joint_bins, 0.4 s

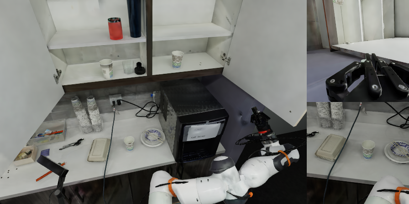R joints -106 64 46 -62 88 84 -26, 327 -693 543, 73 21 64, -63 -13 76, 10. Camera -355 110 1235, 78 -16 -60, -21 -98 0

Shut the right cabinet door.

128 127 127 127 129 127 128 28
